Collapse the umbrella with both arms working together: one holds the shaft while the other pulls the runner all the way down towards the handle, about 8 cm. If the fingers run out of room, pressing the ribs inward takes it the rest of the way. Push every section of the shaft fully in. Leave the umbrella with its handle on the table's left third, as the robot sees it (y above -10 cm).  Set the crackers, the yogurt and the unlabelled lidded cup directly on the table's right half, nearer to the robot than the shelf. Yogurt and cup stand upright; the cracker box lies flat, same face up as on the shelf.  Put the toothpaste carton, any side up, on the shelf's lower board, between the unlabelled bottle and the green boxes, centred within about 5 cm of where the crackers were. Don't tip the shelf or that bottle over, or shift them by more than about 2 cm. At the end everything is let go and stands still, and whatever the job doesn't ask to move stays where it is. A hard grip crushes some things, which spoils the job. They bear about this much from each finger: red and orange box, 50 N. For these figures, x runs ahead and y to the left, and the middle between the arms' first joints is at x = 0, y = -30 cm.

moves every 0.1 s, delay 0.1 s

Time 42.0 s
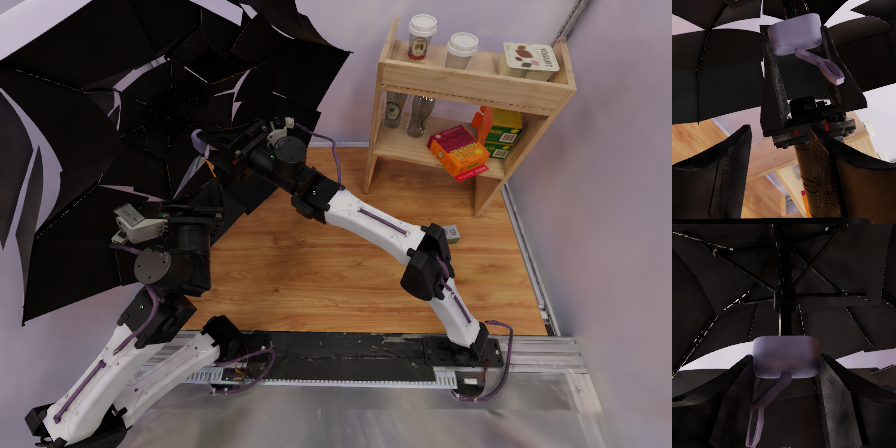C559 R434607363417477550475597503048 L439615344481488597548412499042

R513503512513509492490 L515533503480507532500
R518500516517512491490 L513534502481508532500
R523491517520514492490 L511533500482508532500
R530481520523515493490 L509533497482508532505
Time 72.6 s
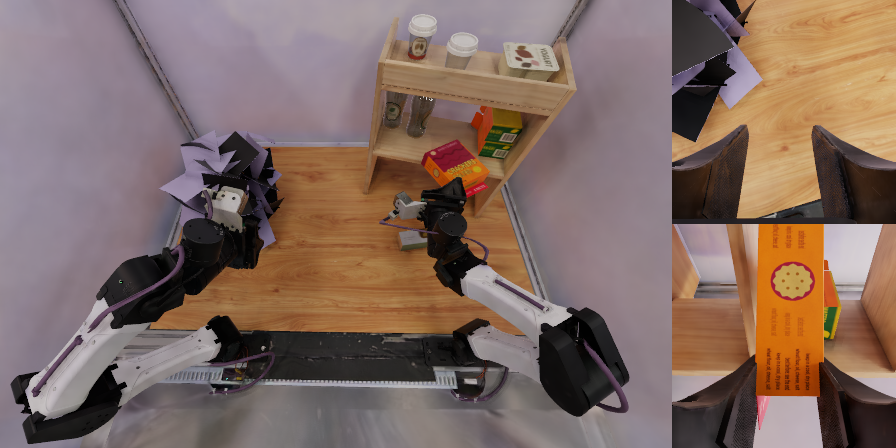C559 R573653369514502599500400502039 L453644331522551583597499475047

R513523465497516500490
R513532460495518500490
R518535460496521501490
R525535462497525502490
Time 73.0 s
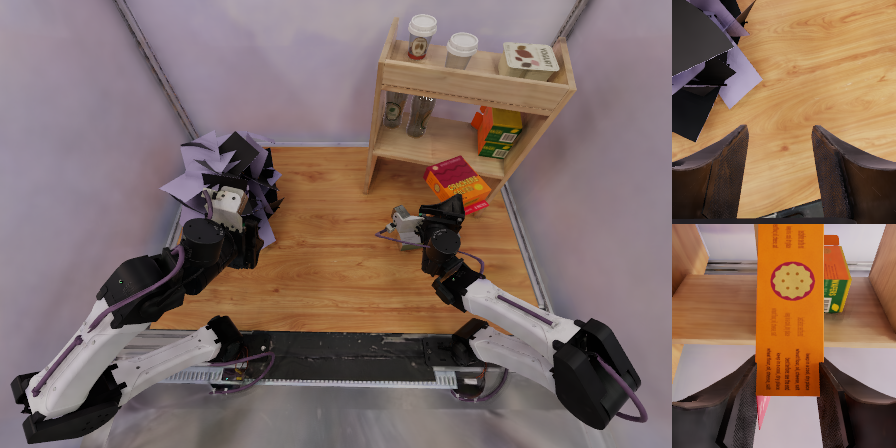C559 R573657361521504598500400504039 L453644331522551583597499475047

R527535467496525501490
R526535468496525501490
R524536467497525501490
R522536469496523500490
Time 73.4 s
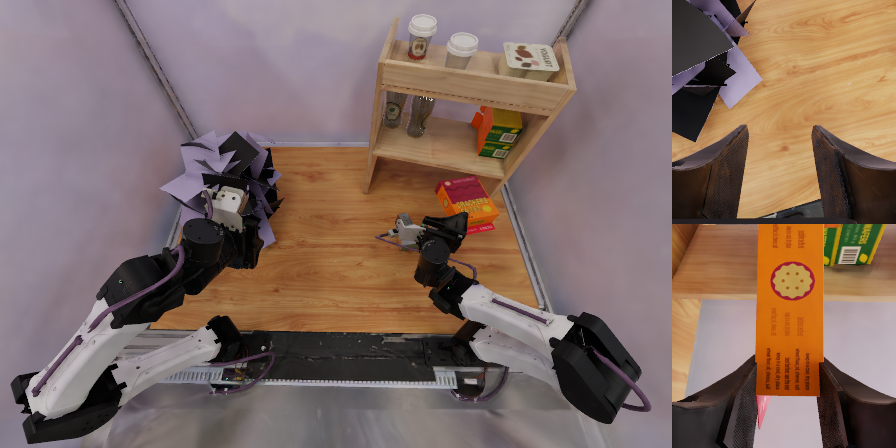C559 R578665352540507591506400505039 L453644331522551583597499475047

R522537469495522499490
R522535468495522498490
R521530470495520497490
R518523473496518496490
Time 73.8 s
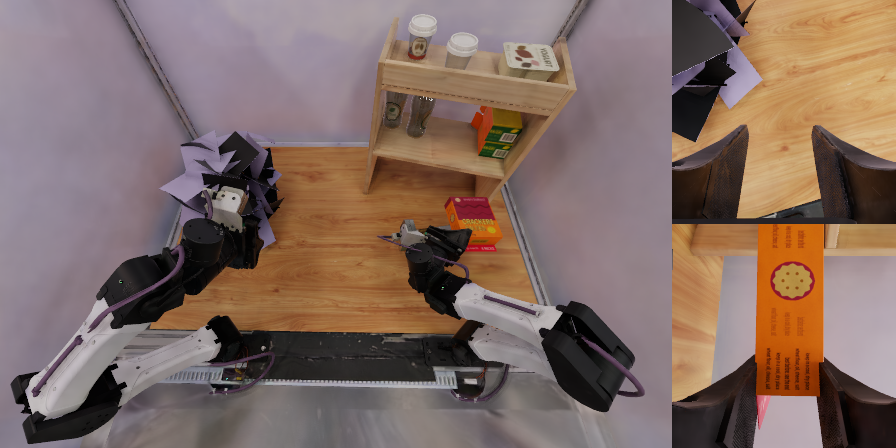C559 R581674346553512584511401507039 L453644331522551583597499475047

R516515475498516495490
R516510476499514494490
R516506476500512492490
R518501476501511491490
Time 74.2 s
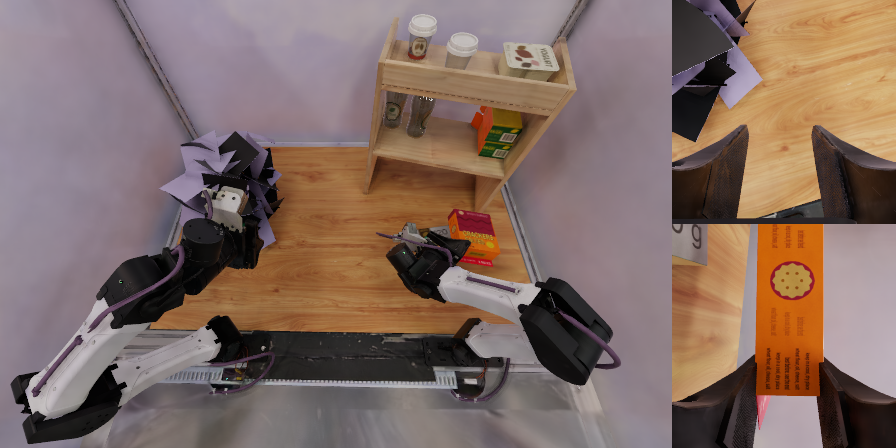C559 R583684342564521574518402512039 L453644331522551583597499475047

R518501476501511490490
R518502476500512489490
R519505474500513490490
R520507471498513491490
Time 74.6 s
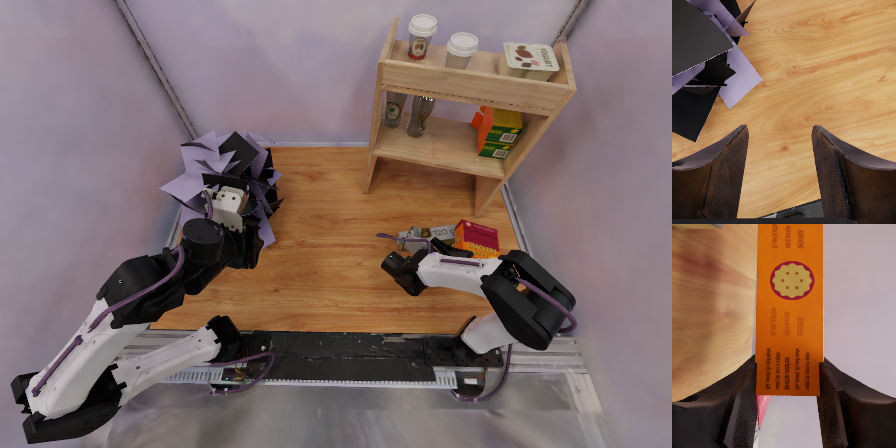C559 R586690337574522564521403509039 L453644331522551583597499475047

R521507471498513492490
R519505474497512493490
R516502478496511493490
R514499482495509493490
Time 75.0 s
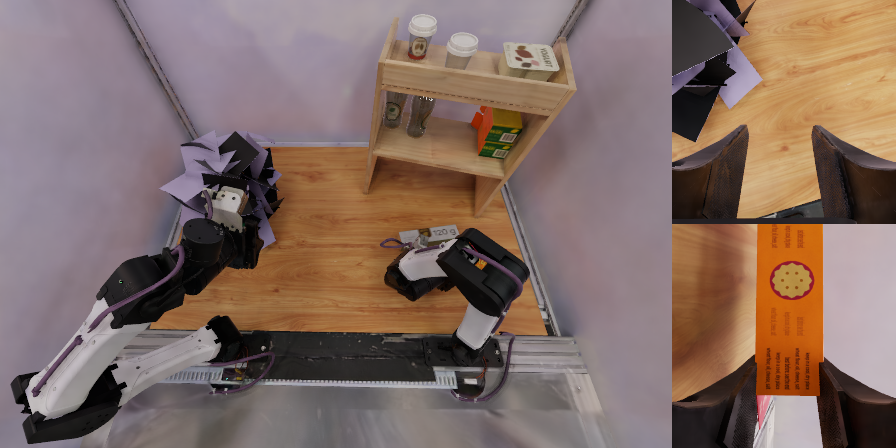C559 R590697330582522552523403505039 L453644331522551583597499475047

R513496485494507492490
R511492489492503490490
R510490490491501489490
R510490491490501489490
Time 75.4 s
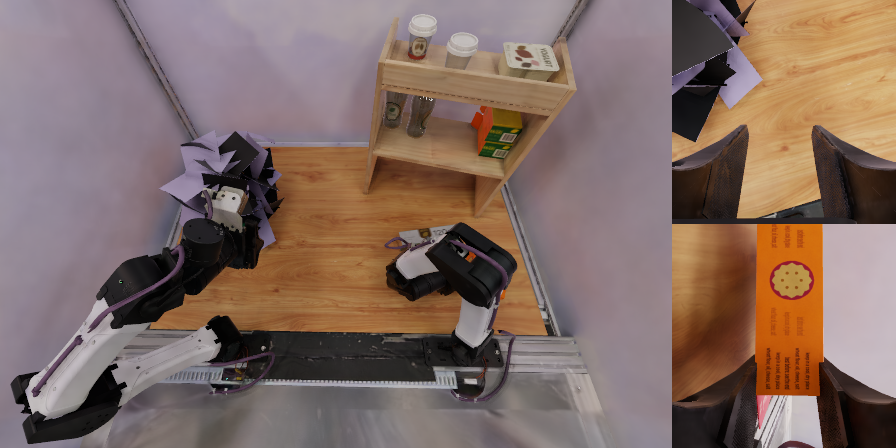C559 R592701327586524545527404501039 L453644331522551583597499475047

R510490490490501489490
R511491489490502489490
R511491489490501489490
R510490490490501489490
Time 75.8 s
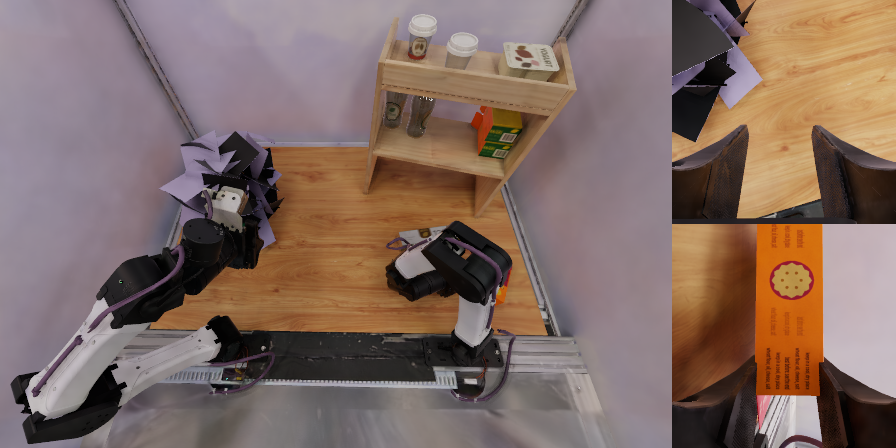C559 R592703325588525541528404500039 L453644331522551583597499475047

R509488492490499489490
R509487493490499489490
R509487493490499490490
R509487493490499490490
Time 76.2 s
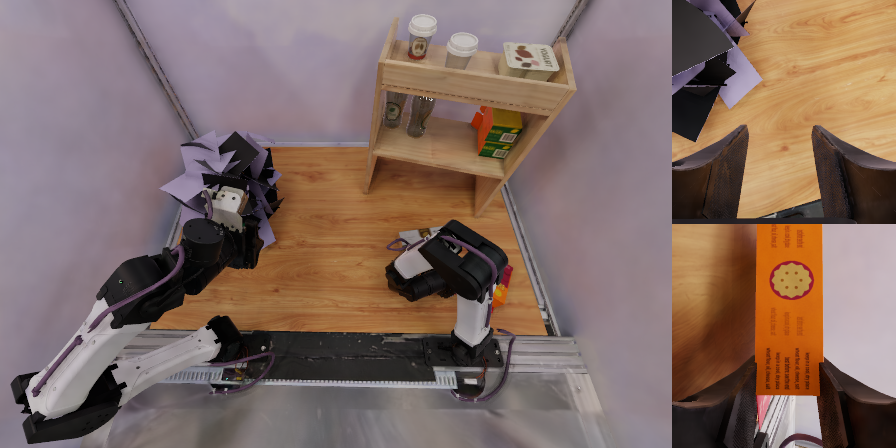C559 R593703324588525540527404500039 L453644331522551583597499475047

R508487493490499490490
R508487494491499490490
R507486494491498491490
R506487496493498492490
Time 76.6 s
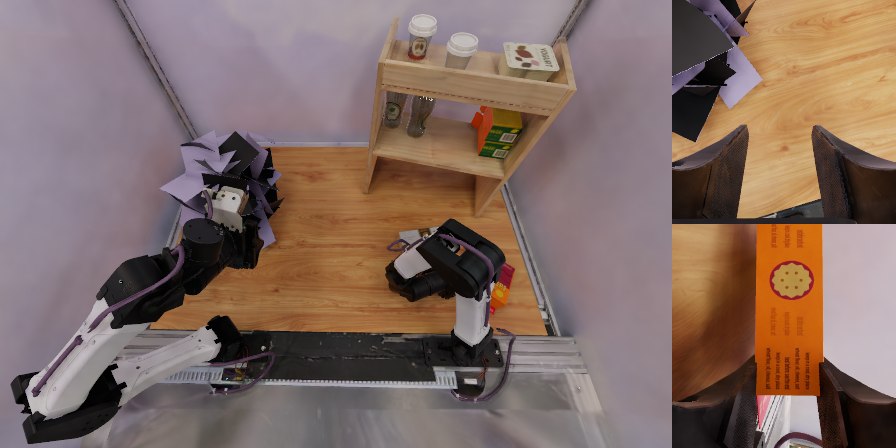C559 R594703324589523538524403503039 L453644331522551583597499475047

R505488497495498494490
R503491499496498495490
R501493501498498497490
R500496502
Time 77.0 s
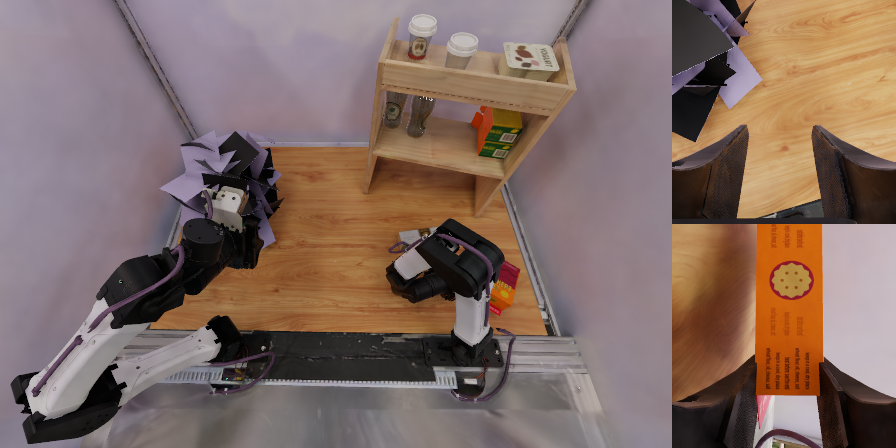C559 R595701322590521537519402508039 L453644331522551583597499475047

R500498502
hold
hold
hold
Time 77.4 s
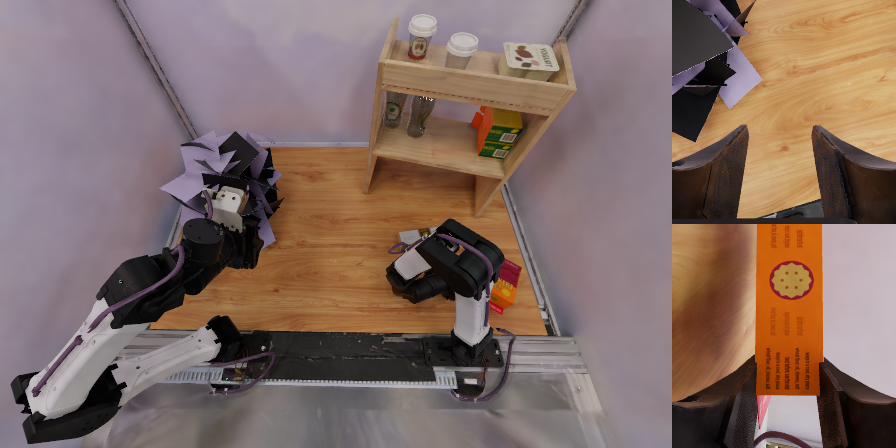C559 R595700322590520538517402509039 L453644331522551583597499475047

hold
hold
hold
hold
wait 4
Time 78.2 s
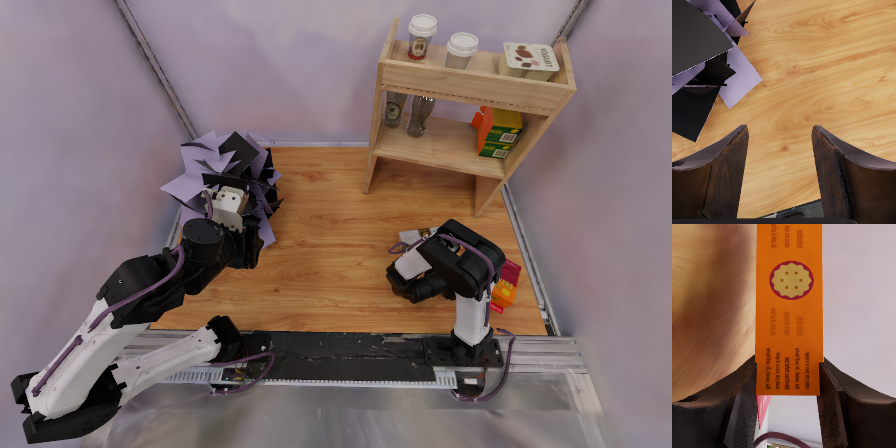C559 R595700323590520539518402509039 L453644331522551583597499475047

hold
hold
hold
hold
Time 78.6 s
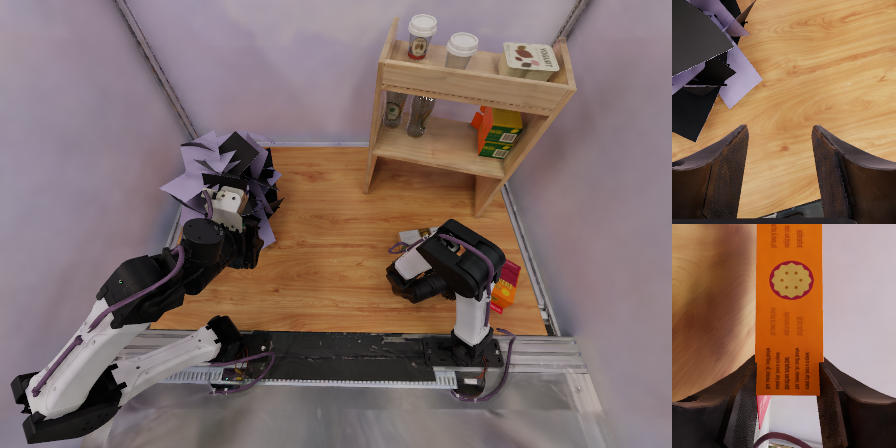C559 R595700323590520539518402508039 L453644331522551583597499475047

R500506500
R500512500
R500516500499500500504
R500519499
R502515499496500505514
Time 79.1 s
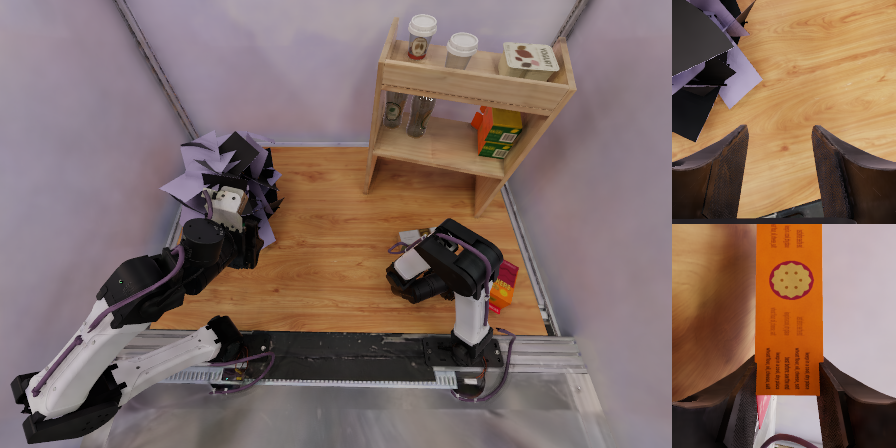C559 R595702323590521539520402507039 L453644331522551583597499475047

R500500500500500500512
R500500500500500500510
R498498501
R498499502
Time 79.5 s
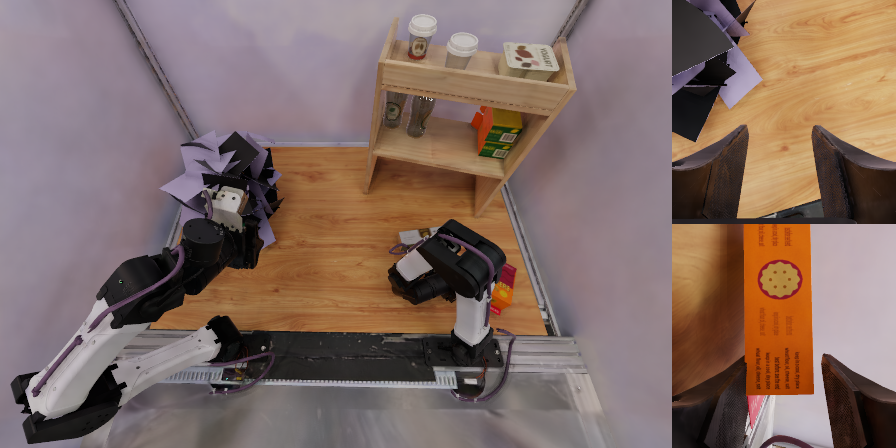C559 R596702322589522539520402509051 L453644331522551583597499475047

R498500502
R498500502
R498502503500501503500
R498504503499501506500
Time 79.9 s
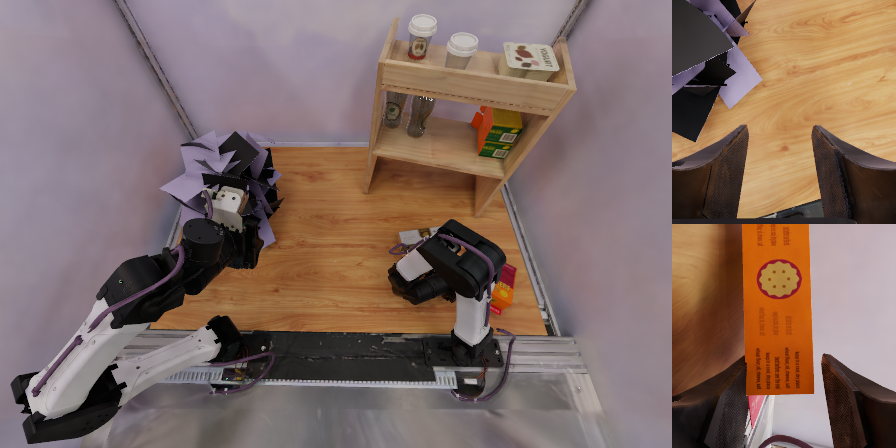C559 R596702322589522539520402509051 L453644331522551583597499475047

R498508504498501508500
R498512503498502509500
R498513500494502514512
R497512497491502519512
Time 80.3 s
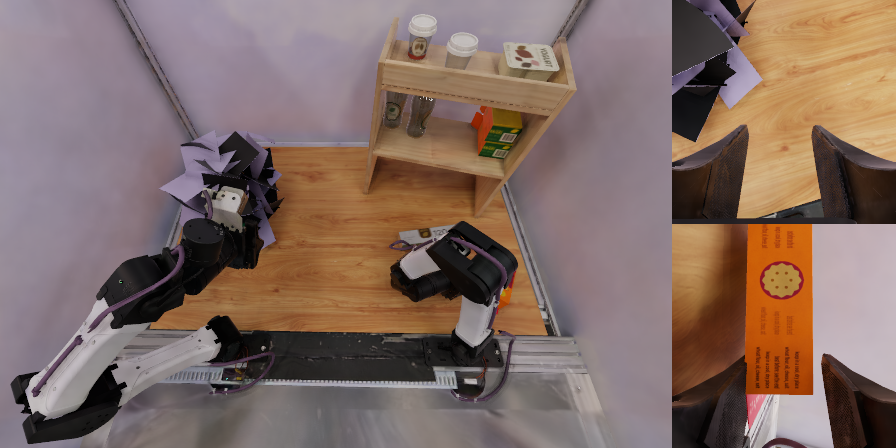C559 R595702324588526539524403509053 L453644331522551583597499475047

R494511495489501524511
R489512495488500526500
R479513491487499522505
R472513487487499518500
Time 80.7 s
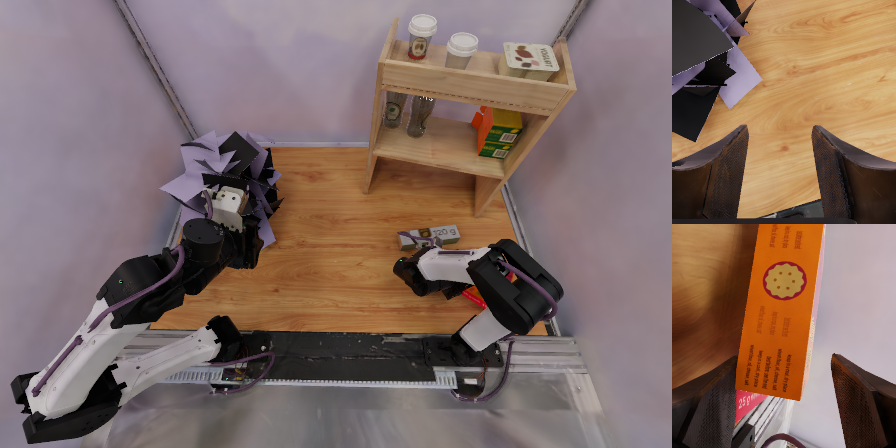C559 R594701323581545537544411513066 L453644331522551583597499475047

R471501486489499513500
R472486489493500510500
R475464492498503508500
R478449493501506507500
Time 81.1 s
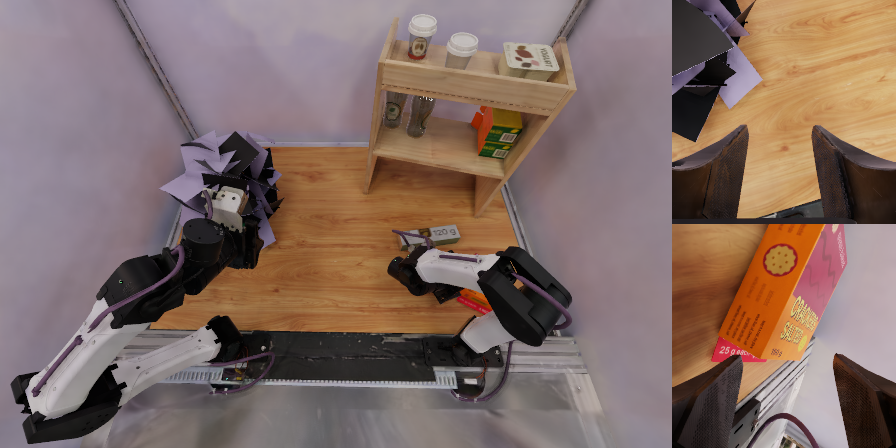C559 R587700321575556535552417523068 L453644331522551583597499475047

R479457499506512508500
R480472504509517509500
R482492508511520509500
R480503512513522510500
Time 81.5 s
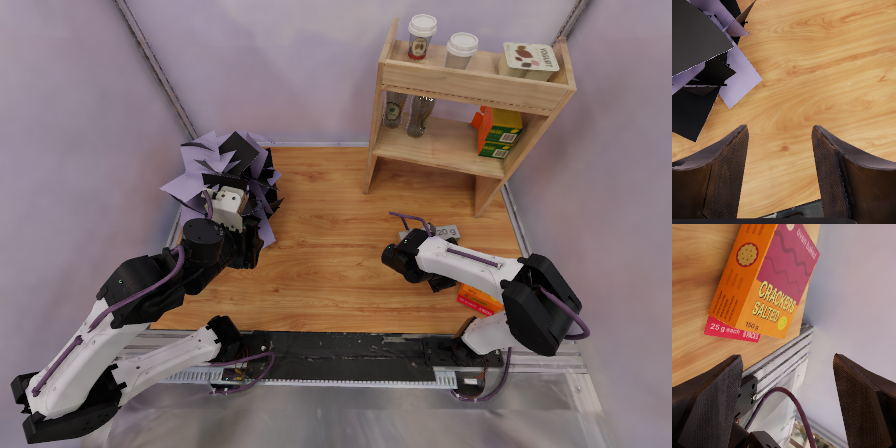C559 R581687323573559535558420513068 L453644331522551583597499475047

R479509516515523511500
R477511518517523513500
R476511520518523514500
R475512520519523514500
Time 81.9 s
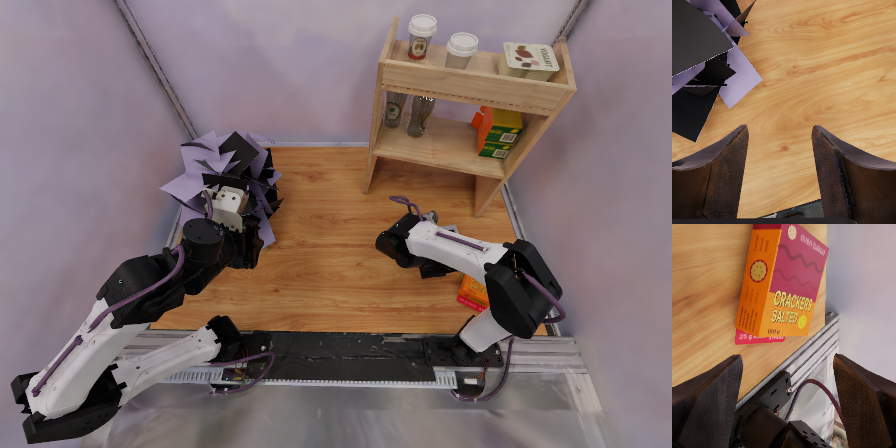C559 R576686328575559529564423491068 L453644331522551583597499475047

R474512521519523514500
R474512521519523514500
R474512521518524514500
R475512521518524514500
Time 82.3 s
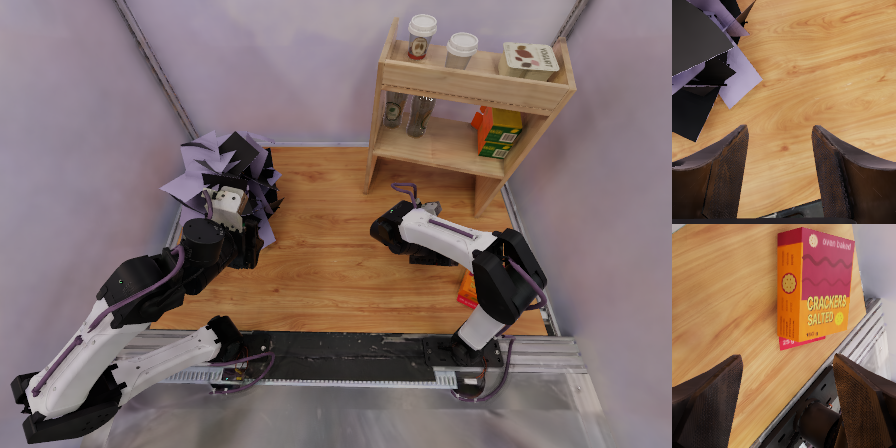C559 R569687336574562526567436462068 L453644331522551583597499475047

R475512522518524513500
R475512521518523513500
R474512522518523513505
R474512522519523514505
